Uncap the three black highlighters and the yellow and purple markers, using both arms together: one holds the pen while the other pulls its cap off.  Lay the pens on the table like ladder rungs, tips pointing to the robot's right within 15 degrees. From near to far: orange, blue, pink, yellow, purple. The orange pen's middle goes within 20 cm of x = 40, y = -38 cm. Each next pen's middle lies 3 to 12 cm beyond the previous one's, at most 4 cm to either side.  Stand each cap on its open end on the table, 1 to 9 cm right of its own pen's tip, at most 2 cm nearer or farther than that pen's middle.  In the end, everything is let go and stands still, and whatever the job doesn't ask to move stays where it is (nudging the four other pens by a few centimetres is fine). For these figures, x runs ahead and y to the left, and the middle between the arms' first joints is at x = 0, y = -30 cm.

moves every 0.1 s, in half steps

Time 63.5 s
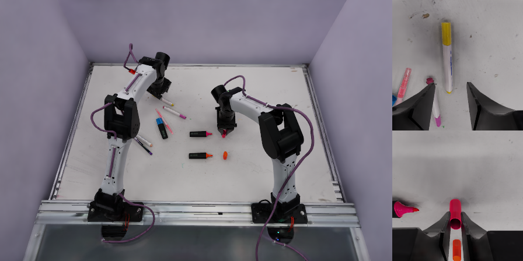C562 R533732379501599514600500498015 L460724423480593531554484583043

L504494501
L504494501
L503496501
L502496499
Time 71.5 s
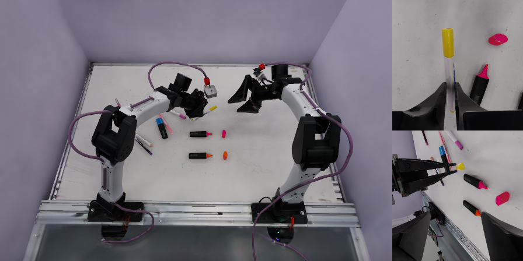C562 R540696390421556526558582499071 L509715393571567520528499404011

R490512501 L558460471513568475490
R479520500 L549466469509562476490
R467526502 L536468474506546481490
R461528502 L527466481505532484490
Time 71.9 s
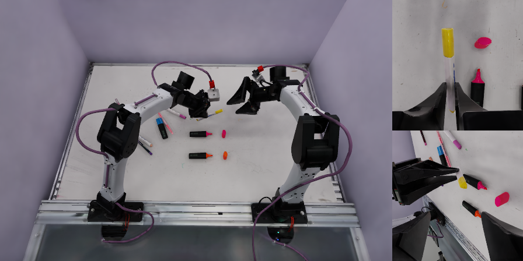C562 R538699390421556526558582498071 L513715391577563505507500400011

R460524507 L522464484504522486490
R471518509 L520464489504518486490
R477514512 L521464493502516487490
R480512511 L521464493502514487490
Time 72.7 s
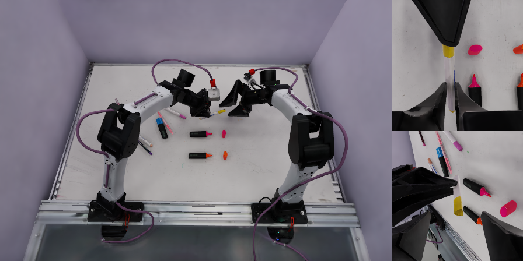C562 R532703390421556526558582498069 L516711389581558499498501400011

R482512504501502497474
R487508504501502497480
R489506506
R493504504
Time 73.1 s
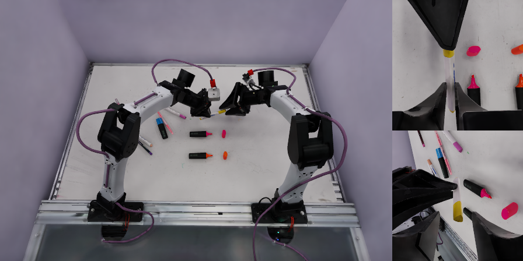C562 R531704390422556526558582498046 L516710389582558498497501400011

R493504504
R492504502
R494504502
R494504502
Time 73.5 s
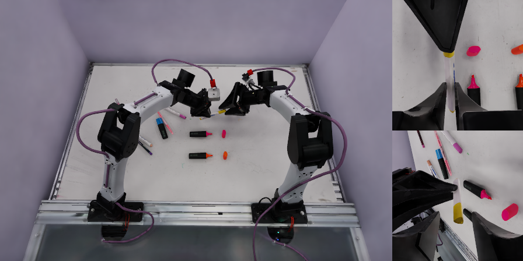C562 R530704390422557527558581498046 L516710389582558498497501400011

R496502501
hold
hold
hold
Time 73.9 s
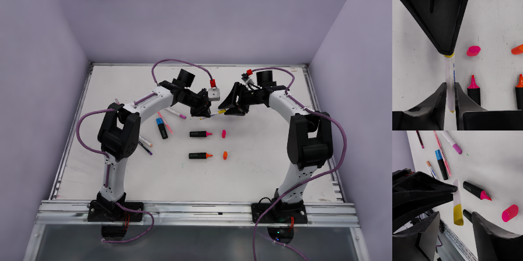C562 R530704391422557527559581498046 L516710389582558498497501400011

hold
R497506499500500500486
R493510498500500500486
R493510498500500500489
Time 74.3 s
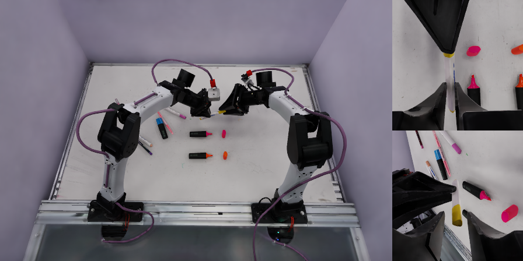C562 R530706390422557527559581498032 L516710389582558498497501400011

R494504500
R499500503501500502468
R501498502501500502468
R501498502501500502479
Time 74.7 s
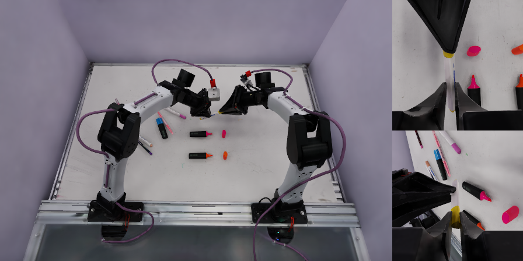C562 R529706390422557527559581498012 L516710389582558498497501400011

R500498500500500500489
R500498500500500500489
R500498500500500500489
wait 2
R506494500 L496502501501498504490
R513490500 L494506500
R527480500 L482512502500498513490
R537470498 L472520503500498519490
R554458497 L461528502500498525490
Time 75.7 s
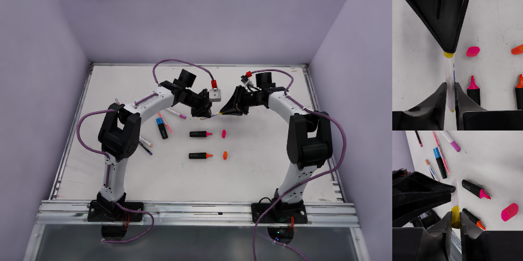C562 R530706390422557525558581497012 L517710388581558498496503400011

R564446502 L449536504500498532490
R574442501 L434550503497496537490
R580440499 L416568502493494544490
R586442499 L398586502489488552490
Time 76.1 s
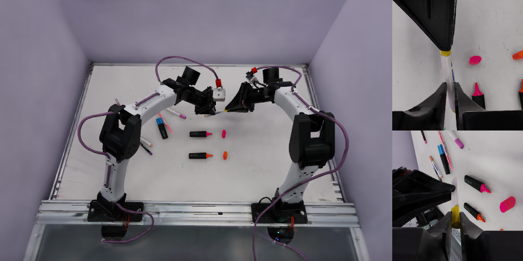C562 R535700390421556524557582498012 L521705388582558498490510401011

R573450499503504497490 L389594502484484554490
R573452499 L381602503482482556490
R532464488503496489490 L428572492487492544490
R510466486504490480490 L465552482490500539490
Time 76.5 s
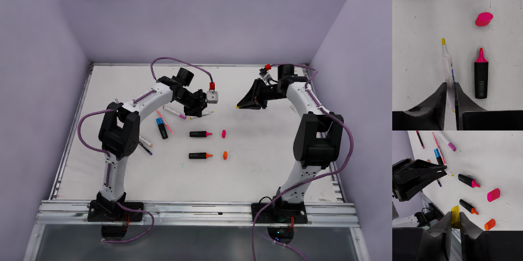C562 R546697391424559527560580495012 L506715391567575503499505400011

R510474491503492465490 L484542484492502540490
R514484491500494456490 L496538487495504542490
R515492489498494448490 L495542485495502544490
R522500489495496445490 L490550482495502548490
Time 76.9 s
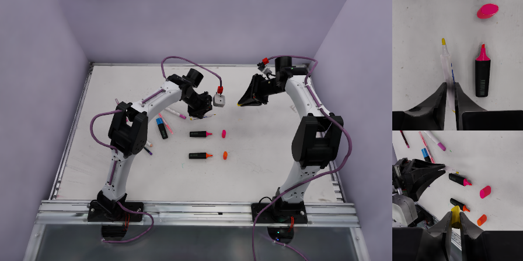C562 R547693391434571527573568498012 L509719391554584503497505400011

R528508489494498441490 L484560484493500544490
R530512488492498442490 L481562485492498540490
R527508487493498454490 L476552485491498530490
R528504489494498456490 L477544487492498521490
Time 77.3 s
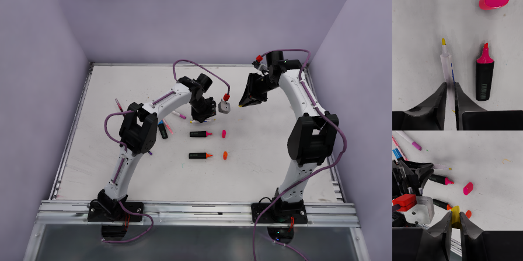C562 R548695391452584524587550498012 L509726391541591502496504400011

R528502489495500458490 L482536489494498514490
R525500492498498461490 L486532490495498510490
R525500492497498459490 L488536489494500508490
R527500491496498455490 L489542487494500508490
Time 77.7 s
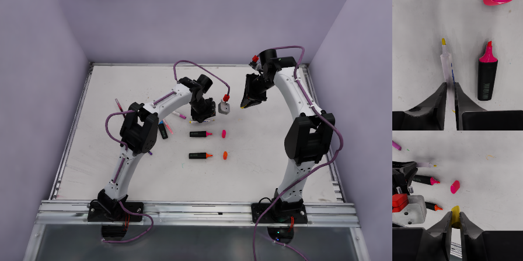C562 R550696391467592522594535497012 L508727391539592503496505400011

R528496495497500459490 L489544485492500509490
R527498493498500454490 L489542485492500509490
R530500490497500451490 L489538485492500507490
R529500493497500451490 L489534485492500507490
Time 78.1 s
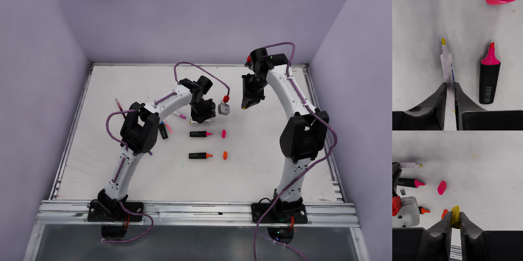C562 R550697390484596521599517499012 L508729391539592503496505400011

R527500493495500453490 L488532483492500507490
R527496493497502465490 L488528483492500507490
R527490493498504475490 L488528483492500507490
R525486494499506485490 L488528483492500507490
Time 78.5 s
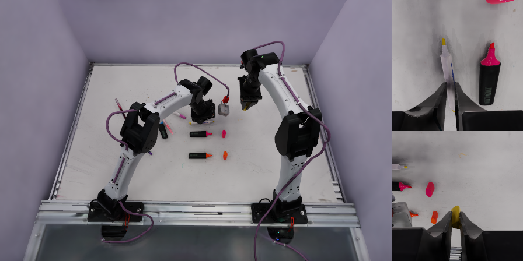C562 R552699390496598519600504500012 L508730391539592503496504400011

R520484496501504489490 L489524485492500507490
R516484497501504491490 L492518488494500506490
R514484498501504491490 L495510491
R511484496500504494490 L496502493
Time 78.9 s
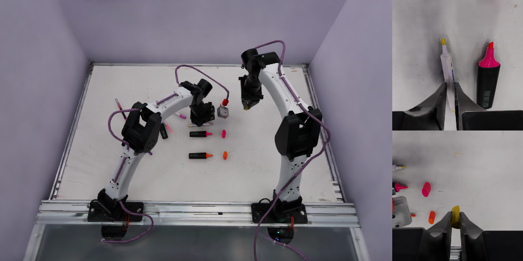C562 R553697390500598520600501499012 L507734390537593500496502400011

R508490498 L498496494
R503496497 L499496496
L499496498
L499496498
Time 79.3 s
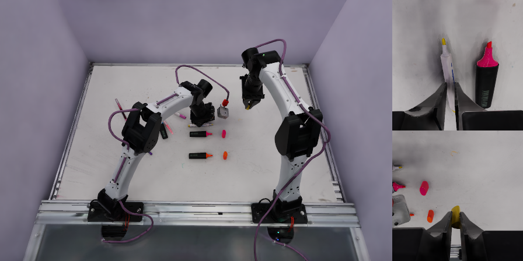C562 R554696390501598519600499498012 L507734389536593500496501400011

L499496498
L500496500
hold
L500496500
L501496502
L501496502
L501496502
L501496502
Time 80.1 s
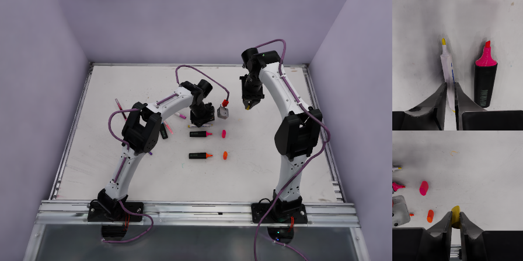C562 R554696390502598519600499498012 L507734389536593499496501400011

L501496502
L501496502
L501496504
L501496504
L501496504
L503498503
L503498503
L503498503501500497521
